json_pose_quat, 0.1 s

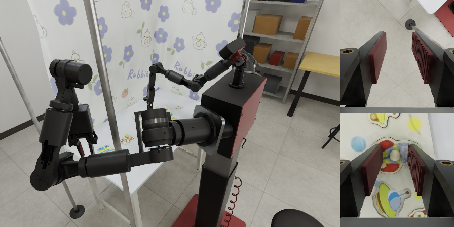R 620 -178 25, 9 11 -99, 76 -65 0, 31. L 303 529 341, 3 -2 -100, -71 -71 -1, 31. Camera -304 806 931, 49 -67 -56, -81 -59 0
{"right": {"position": [0.620, -0.178, 0.025], "rotation": [0.030, -0.905, -0.418, -0.066], "gripper": 0.031}, "left": {"position": [0.303, 0.529, 0.341], "rotation": [0.004, 0.923, -0.383, 0.018], "gripper": 0.031}}

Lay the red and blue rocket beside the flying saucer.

{"right": {"rotation": [0.030, -0.905, -0.419, -0.067], "gripper": 0.032}, "left": {"rotation": [0.004, 0.924, -0.383, 0.018], "gripper": 0.032}}
